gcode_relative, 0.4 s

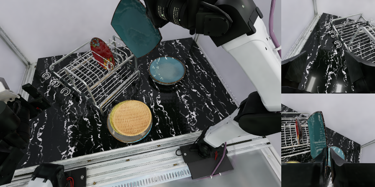R 316 -114 484, 93 28 -23, 34 -89 31, 5. L 230 324 281, 95 26 -15, 28 -95 10, 87. Camera -120 2 716, 56 -11 -82, -20 -98 0

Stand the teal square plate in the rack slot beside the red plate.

T1 G91 G1 X8.3 Y6.1 Z-1.8 A0.3 B-0.1 C-0.3 S0.0
